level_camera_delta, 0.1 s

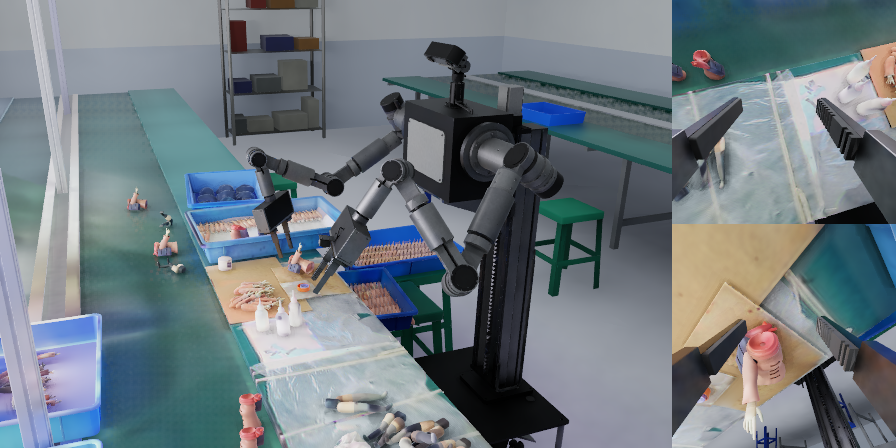R -164 808 1972, 24 97 0, 43 -11 90, 60. L -43 640 1369, -54 84 -4, -9 -1 100, 62. Camera 869, 0 34 94, 100 0 0

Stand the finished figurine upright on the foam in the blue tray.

R501496492477507481501 L500500500500500500499
